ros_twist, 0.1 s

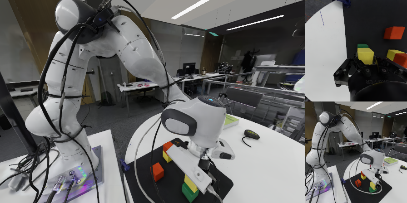R 421 -344 99, -3 0 -100, -7 100 1, 50. Camera 174 -492 540, 42 83 -37, 88 -46 -3

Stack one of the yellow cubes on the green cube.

twist: {linear: {x: 0.000, y: 0.000, z: 0.000}, angular: {x: 0.00, y: 0.01, z: -0.02}}
gripper: {position: 0.010}
